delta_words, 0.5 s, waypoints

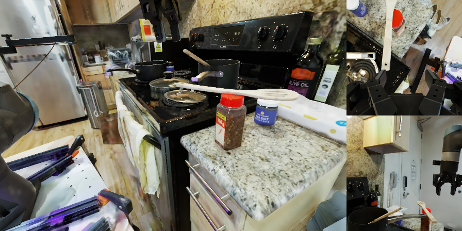R -10 -7 417, 15 98 -9, -46 -1 -89, 67. Camera 213, -3 43 90, 100 6 0

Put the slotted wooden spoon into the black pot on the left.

R right 68 down 52 away 30 tipnear 2 cw 7 tipright 5 close 9
